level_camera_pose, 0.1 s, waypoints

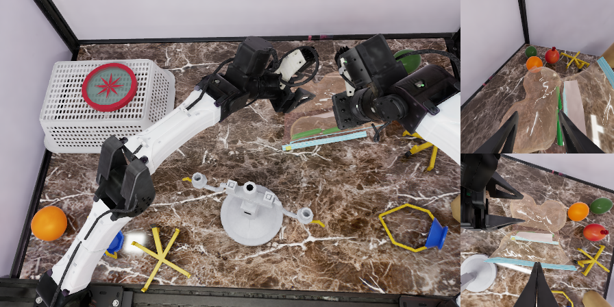R 194 641 384, -8 87 48, 97 -5 24, 0. L 123 708 484, 83 49 28, 33 -2 -94, 59. Camera 850, -7 91 41, 100 7 0
R548660346492587548597495524000 L531677371583549528533498406059

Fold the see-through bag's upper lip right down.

R549664345490590543598500522000 L531674373585544530534500406060
